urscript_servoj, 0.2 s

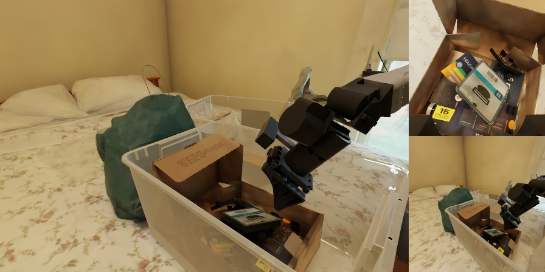R joints 58 116 99 -44 19 29, 276 382 113, 52 22 -83, 41 -91 2, 36. Camera 107 766 449, 67 -61 -42, -67 -74 0
servoj([1.0207, 2.0219, 1.7207, -0.7663, 0.3321, 0.5103])
rq_move(129)

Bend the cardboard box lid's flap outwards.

servoj([1.0210, 2.0352, 1.7335, -0.7270, 0.3792, 0.3788])
